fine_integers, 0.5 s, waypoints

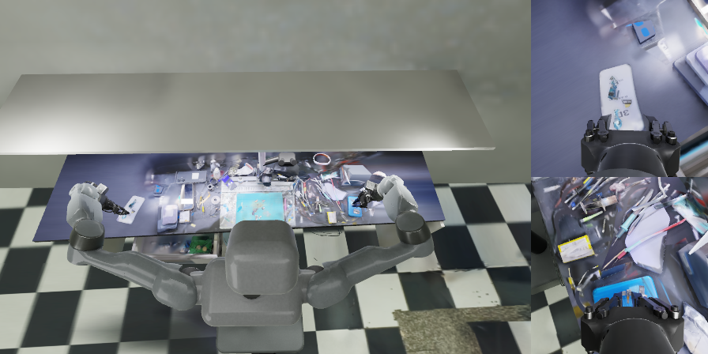R 445 -528 20, 9 26 -96, 94 -35 0, 18. L 413 698 65, 15 -8 -98, -50 -87 0, 60. Camera -81 -47 1355, 47 0 -88, -1 -100 -1
44529,-52794,2003,-24338,-16872,-3379,1780,41267,69755,6479,29843,-7997,2652,5971

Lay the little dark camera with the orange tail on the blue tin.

44712,-52879,2636,-24345,-16876,-3417,2735,41274,69754,6490,29842,-7971,2658,5986
